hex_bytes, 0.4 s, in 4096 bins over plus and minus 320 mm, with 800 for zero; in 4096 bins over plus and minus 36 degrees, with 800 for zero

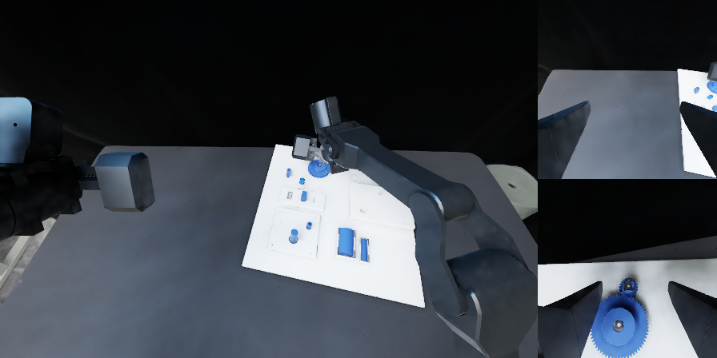R 157 488 433, 17 76 63, 97 0 -25, 62. L -225 243 199, 4 60 80, 100 -1 -4, 86. Camera 537, -2 81 58, 100 2 0

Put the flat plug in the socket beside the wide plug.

8058048048037EF8054B0800800800800800800004
